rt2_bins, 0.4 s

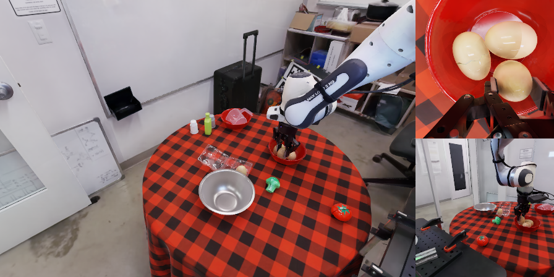R 605 -199 56, -2 3 -100, -95 32 3, 43. Camera 305 489 699, 58 -52 -63, -68 -73 -4

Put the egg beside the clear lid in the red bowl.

0 128 128 127 127 128 128 246
